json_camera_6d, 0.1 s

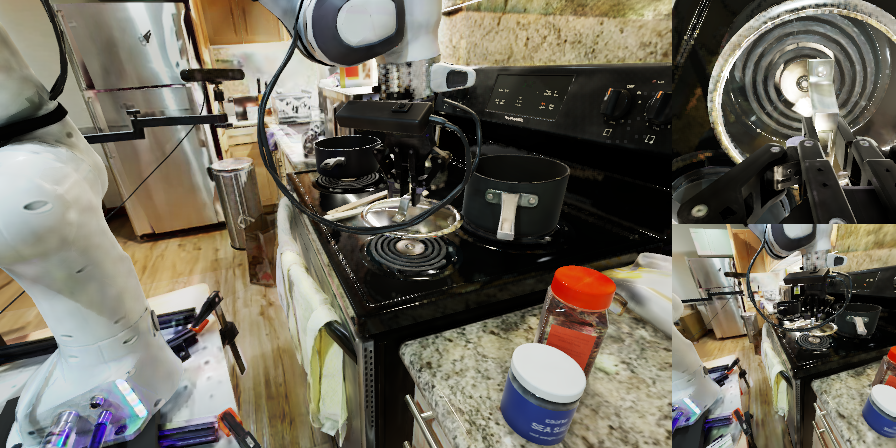R 130 -47 566, 14 85 52, -75 -25 61, 17. Camera 307, -6 -90 -44
{"arm": {"position": [0.130, -0.047, 0.566], "rotation": [-0.647, 0.471, -0.600, -0.750, -0.251, 0.612], "gripper": 0.017}}

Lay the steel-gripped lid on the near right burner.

{"arm": {"position": [0.133, -0.018, 0.578], "rotation": [-0.645, 0.479, -0.596, -0.750, -0.247, 0.613], "gripper": 0.000}}
